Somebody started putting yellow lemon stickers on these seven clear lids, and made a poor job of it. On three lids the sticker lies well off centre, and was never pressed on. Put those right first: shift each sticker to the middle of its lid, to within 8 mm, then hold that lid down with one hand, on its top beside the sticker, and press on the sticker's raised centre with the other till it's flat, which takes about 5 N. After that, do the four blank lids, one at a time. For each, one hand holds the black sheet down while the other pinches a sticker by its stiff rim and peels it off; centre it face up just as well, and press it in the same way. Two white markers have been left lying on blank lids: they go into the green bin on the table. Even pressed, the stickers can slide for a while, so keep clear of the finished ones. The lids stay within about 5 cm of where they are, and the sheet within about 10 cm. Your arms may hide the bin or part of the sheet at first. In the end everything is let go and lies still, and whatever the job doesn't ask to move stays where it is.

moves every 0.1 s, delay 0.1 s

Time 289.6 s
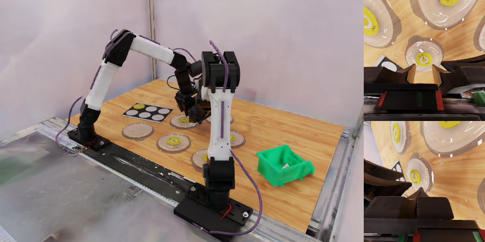C529 R508648516490566575556566450000 L503644527527595514546500411047

R499490511505503501500 L505512502499501502487
R500489510504503500500 L503513501499501502487
R500495508503503500500 L503514501499501503487
R500499507502503500500 L502514501499501503487
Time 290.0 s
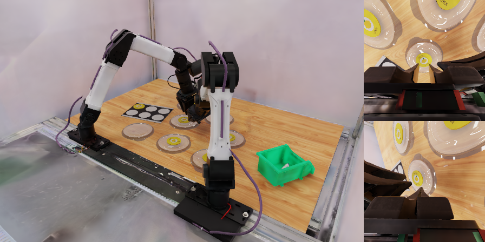C529 R507648517489565576556567451000 L503643527528595514546500411030

R500507504500503500500 L502514501499500503487
R500514501498502500500 L500512501499500503487
R500516500497502500500 L500507500499500502490
R500517500497502500500 L501501500500500500492
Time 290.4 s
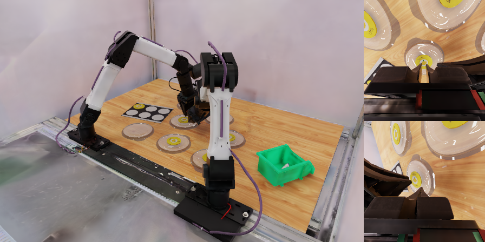C529 R508651518490566575555566449000 L504647527526596513546500411011

R501515498497502499500 L501498500500500499494
R501513496496502499500 L500499500500500500495
R502516491494501498500 L499499500
R502518489493501498500
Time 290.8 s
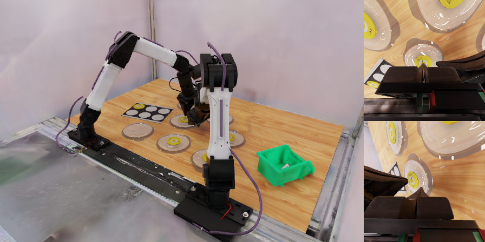C529 R508653518490566574555566449000 L504647527526596513546500411000

R502521487492501498500
R503523485491501498500 L499499500500500500504
R503525484490501497500
R503527482490501497500
R503526482490501497500
R503527482490501497500
R503527482490501497500
R503526482490501497500
R503526482490501497500
R503526482490501497500
R503526483490501497500
R503526483490501497500
R503526483490501497500 L500503501499501501500
R503526483490501497500 L500507503
R503526483490501497500 L499513503498500503500
R503526483490501497500 L498518502498500504500
R503526483490501497500 L497522501498500505500
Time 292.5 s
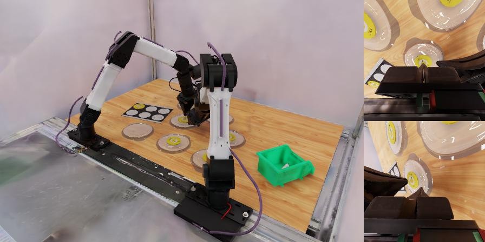C529 R508653518490566574555566448000 L504648528525596513546500411000

R503526483490501497500 L495524500497500506500
R503526483490501497500 L496518500498500505500
R503526483490501497500 L497514500498500503500
R503526483490501497500 L498509501
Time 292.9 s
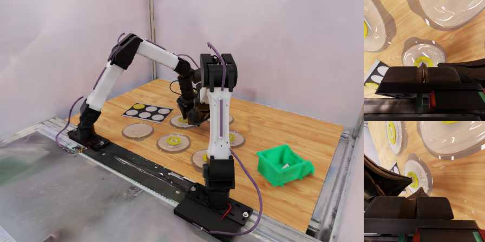C529 R508653518490566574555566448000 L503652527521597512545501411000

R503526483490501497500 L499508501
R503526483490501497500 L499508501
R503526483490501497500 L499508501
R503526483490501497500 L499508501
R503526483490501497500 L499507501
R503526483490501497500 L497511500499499503500
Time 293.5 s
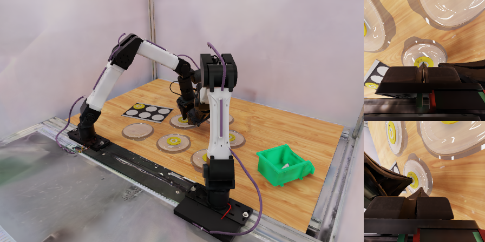C529 R508653518490566574555566448000 L502652527521597511545501411000

R503526483490501497500 L495513498498499504500
R503526483490501497500 L493516498498500505500
R503526483490501497500 L493516498498500504500
R503526483490501497500 L491518497498500505500
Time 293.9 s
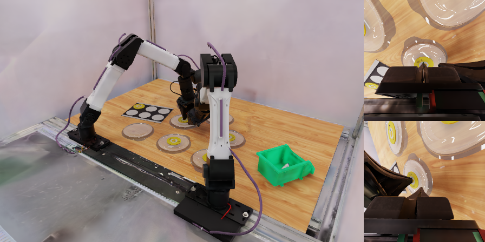C529 R508653518490566574555566448000 L502652527520597511545500411000

R503526483490501497500 L490520496498500506500
R503526483490501497500 L488523495498500507500
R503526483490501497500 L487525495497500508500
R503526483490501497500 L486525494497500508500
R503526483490501497500 L486525494497500508500
R503526483490501497500 L486525495497500508500
R503526483490501497500 L486525495497500508500
R503526483490501497500 L486525494497500508500
R503526483490501497500 L486525495497499508500
R503526483490501497500 L486525495497500508500
R503526483490501497500 L486525495497500508500
R503526483490501497500 L486525495497500508500
R503526483490501497500 L493513498499500504500
R503526483490501497500 L500501501501499500500
R502516489493501498500 L507489504503500495500
R501506495497501499500 L514477507504500491500
R500494503502501500500 L519468509505500488500
R498482511507501501500 L524459511507499485500
R497473516510501502500 L523460510507499486500
